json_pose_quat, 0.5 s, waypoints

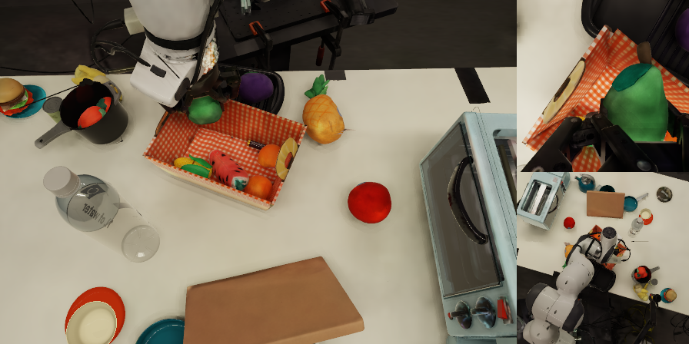R 408 -319 127, -18 3 -98, 11 99 1, 59. Camera 806 -366 631, -42 16 -89, 38 92 -2
{"arm": {"position": [0.408, -0.319, 0.127], "rotation": [0.090, -0.055, -0.994, -0.012], "gripper": 0.059}}

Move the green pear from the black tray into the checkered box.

{"arm": {"position": [0.417, -0.337, 0.063], "rotation": [0.094, 0.042, -0.995, -0.001], "gripper": 0.019}}
